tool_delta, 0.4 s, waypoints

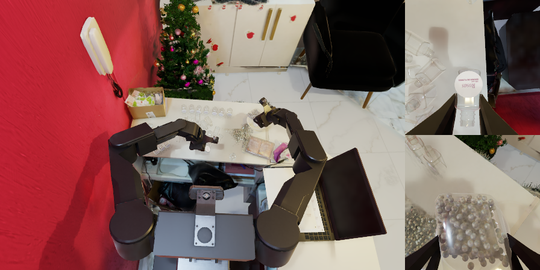R 319 1124 730, -37 79 49, 80 -1 61, 72. L 13 1127 548, 31 95 -2, -19 4 -98, 26. Camera 1211, 1 88 48, 100 -1 0

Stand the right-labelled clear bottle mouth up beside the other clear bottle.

R500500500500500500496 L412460436500444514496
